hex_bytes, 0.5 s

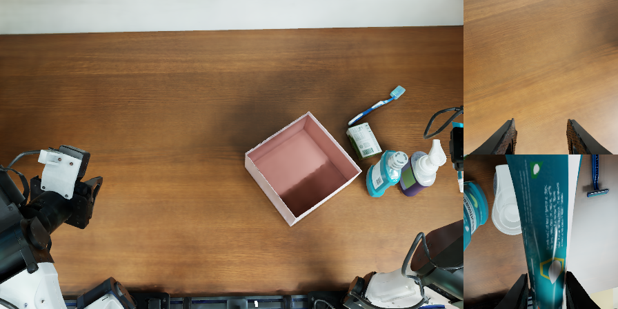R 441 699 260, 13 99 0, 98 -13 -17, 25. L -268 670 222, 23 68 70, 95 0 -31, 35. Camera 920, -1 93 37, 100 1 0

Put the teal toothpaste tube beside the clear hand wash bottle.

8B19D8958812806683E76800800800800800800A3C
